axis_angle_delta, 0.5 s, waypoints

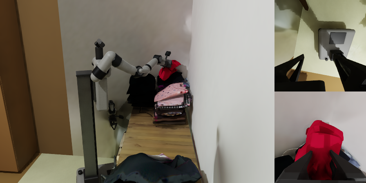R 703 203 373, 71 57 -42, 64 -77 1, 36. L 154 247 -221, 6 -1 -100, 0 -100 1, 89. Base. Camera -158 -1857 919, 24 91 -34, 97 -26 0

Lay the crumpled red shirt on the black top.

right position: -0.2 0.3 -1.3; rotation: -0.65 0.68 -0.33 1.5; gripper: 0.0
left position: 0.0 0.0 -0.1; rotation: -0.35 -0.47 0.81 0.3
base: 0.0 0.0 0.0
